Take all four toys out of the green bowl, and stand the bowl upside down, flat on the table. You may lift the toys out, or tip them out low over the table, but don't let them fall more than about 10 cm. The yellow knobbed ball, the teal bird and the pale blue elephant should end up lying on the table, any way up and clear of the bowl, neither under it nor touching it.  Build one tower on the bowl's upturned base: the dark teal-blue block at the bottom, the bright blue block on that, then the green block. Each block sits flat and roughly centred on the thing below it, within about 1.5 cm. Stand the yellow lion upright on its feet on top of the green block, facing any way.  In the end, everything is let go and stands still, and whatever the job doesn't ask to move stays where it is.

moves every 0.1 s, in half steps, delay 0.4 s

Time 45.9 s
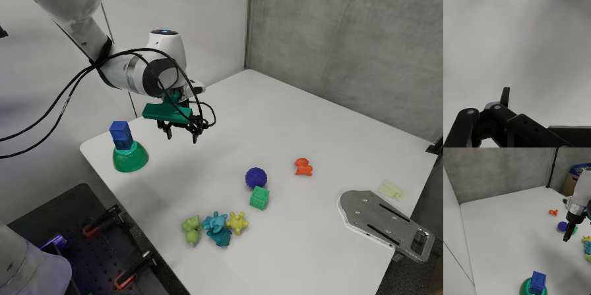C543 R469630397501600497403502523088e426487322

R667566458506516502500
R669566459506516502500
R672566457506516502500
R665570459506514502500e591594511
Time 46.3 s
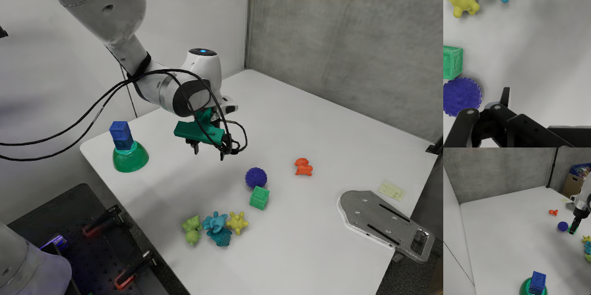C543 R495638384501600497405502532088e438493323

R656576461503514503500e589600510
R607578481503508503500
R563578500503504505500
R527558515504502506500
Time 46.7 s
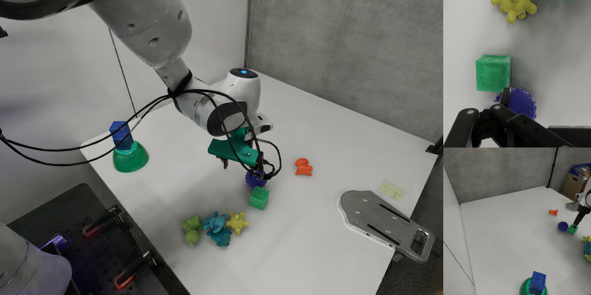C543 R517645376501600498408502539088e449500324

R511536518505500504500
R507516517
R506504515
R504500514
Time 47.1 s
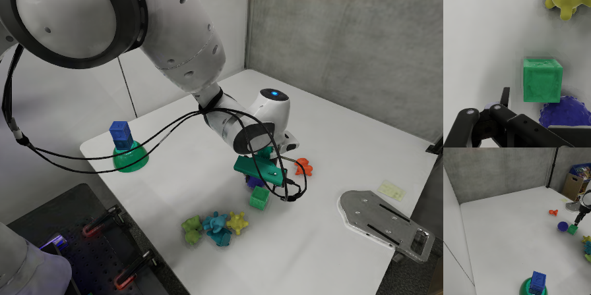C543 R535656368501600497411502545088e460512325

R502502513
R501502509
R503504505
R502504501
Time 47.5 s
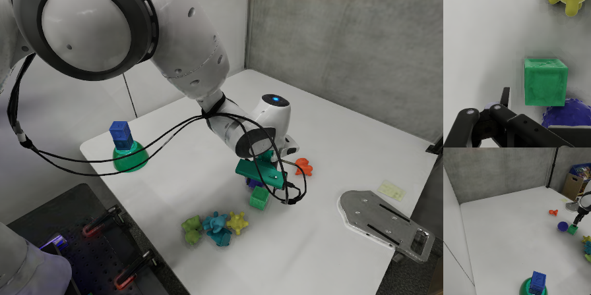C543 R536659369501600498411502545088e461515326

R503504499
hold
hold
hold
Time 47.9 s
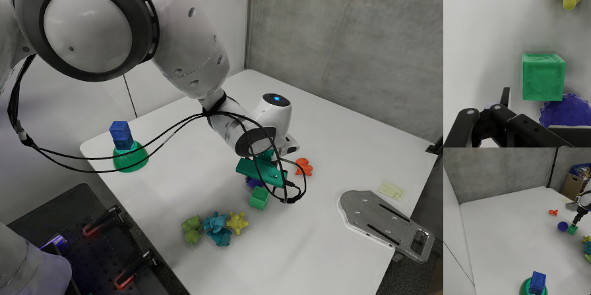C543 R536659371501600499410501545088e461516326

hold
R505524504
R510550508497498501500
R511576506
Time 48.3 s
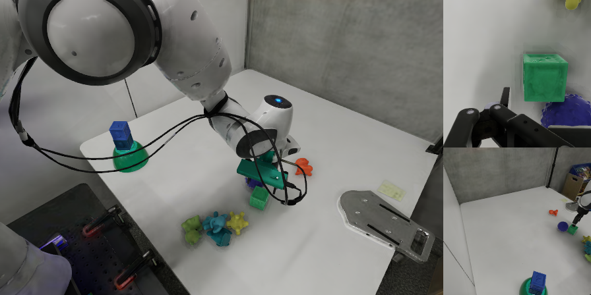C543 R536660371500600500411500545088e462517326

R511594506
R510580503
R511560506
R508532502
R502512501
R503500499
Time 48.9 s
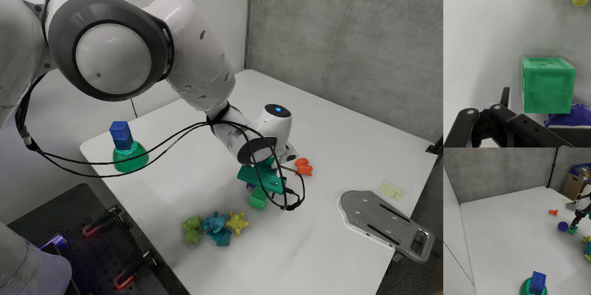C543 R536667371498600499410499544088e464522327

R503496499
R503496499
R503496499
R503496499501500496460
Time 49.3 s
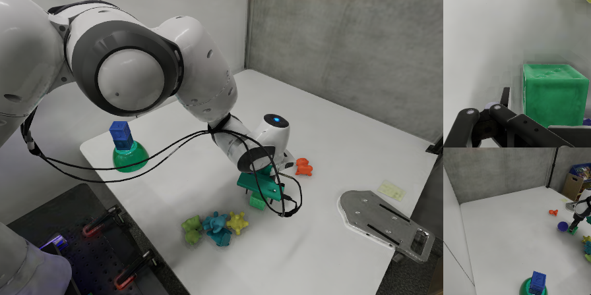C543 R536675371498600498410499544088e467528329

R501496498501500496460
R497498497501500498460
R496498494501500498460
R494498494500500500460
R495496496500500500460
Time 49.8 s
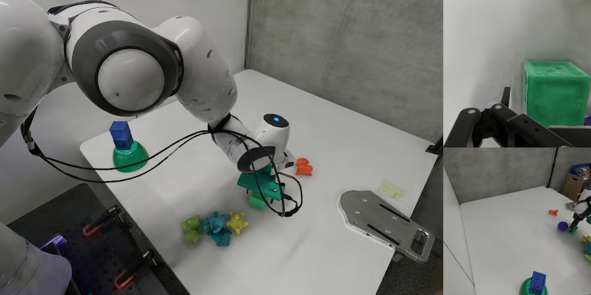C543 R537675371499600499410500544081e467528329

R495496496500500500460
R497496497500500500460
R497496497500500500460
R499496497
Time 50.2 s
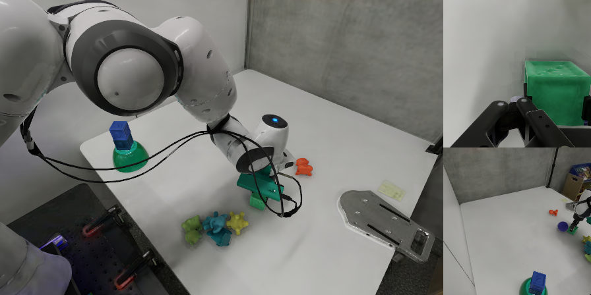C543 R537675371500600500410500544048e466528329

hold
hold
hold
hold
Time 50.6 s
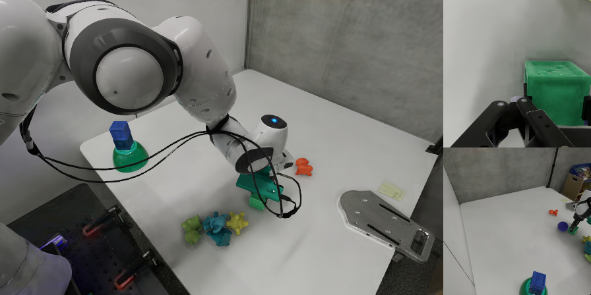C543 R537675371500600500410500544048e466527328

hold
hold
hold
hold
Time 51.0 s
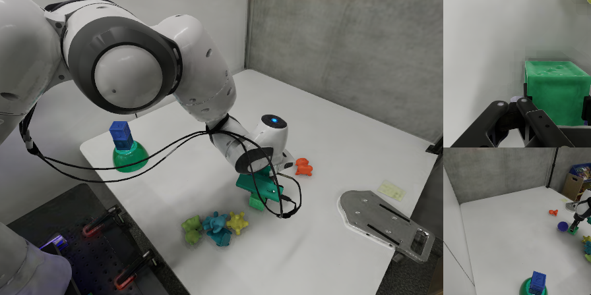C543 R536674371500600500410500544048e466527328

R500470494
R501436485
R488390486499498502490
R470352488497496501490
R444328498497492503490
R422316508497490503490
R406314516497488503490
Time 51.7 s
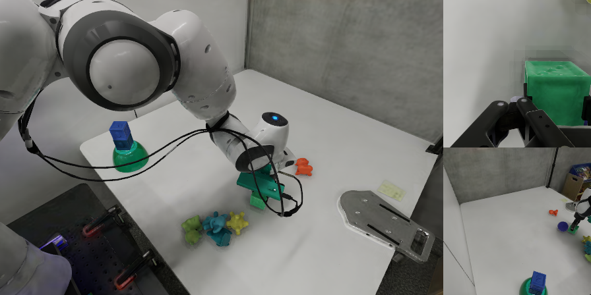C543 R537671370501600500410501544048e465524327

R401318518495488503490
R402322516495488503490
R405324515495490503490
R408324516496490501490
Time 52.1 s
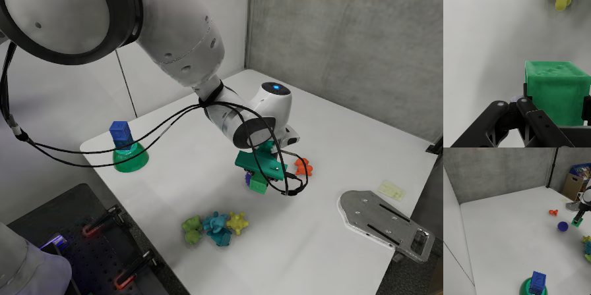C543 R533648372501600501409500541048e457508323

R413324516496492501490
R412328519496492499490
R408334524496492499490
R386362534496492499490
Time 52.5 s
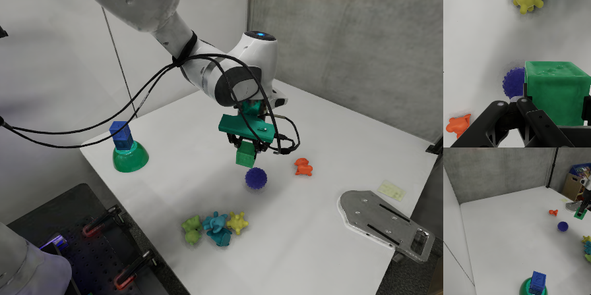C543 R522624377500600501406500534048e444493317

R366390544498492499490
R345434555498492499490
R333468561498494499490
R325488565498494499490
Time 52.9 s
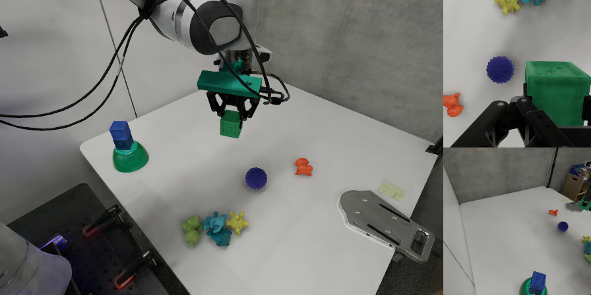C543 R508596382500600501404499526048e427482308

R325496565497494501490
R328496568500496500490
R332494569500496500490
R333494572502496501490
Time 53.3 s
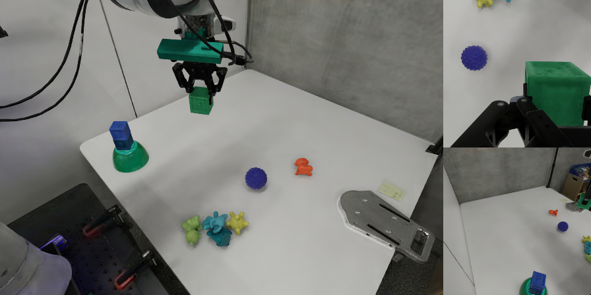C543 R485585391500600500402500519048e415477303

R332494575502496501490
R336508577504496501490
R338524577503496503490
R349558577503496503490
